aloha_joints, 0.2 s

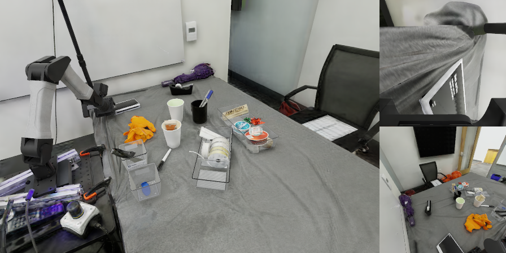R joints 52 126 64 19 -20 -108, 317 432 41, 15 75 -64, 13 63 77, 45. Camera 260 -734 623, 34 75 -56, 90 -44 -6
[0.903, 2.205, 1.125, 0.327, -0.349, -1.888, 0.61]

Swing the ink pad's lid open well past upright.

[0.928, 2.154, 1.106, 0.370, -0.359, -1.855, 0.62]
